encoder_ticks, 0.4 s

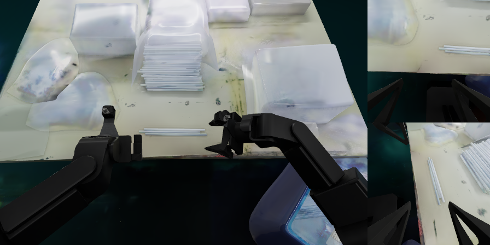R joints -59 14 50 -59 -54 46 51, 563 30 697, 17 73 -66, 98 -21 2, 77. L joints 87 -49 -99 95 99 47 -51, 527 294 705, 37 2 -93, 4 -100 -1, 100. Camera 331 123 1280, 43 -2 -90, -2 -100 2
1377,2211,2620,1375,1429,2570,2625,77,3032,1494,916,3130,3176,2583,1466,100

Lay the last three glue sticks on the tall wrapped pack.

1299,2082,2665,1636,1534,2646,2485,78,3034,1349,918,3252,3142,2551,1537,100
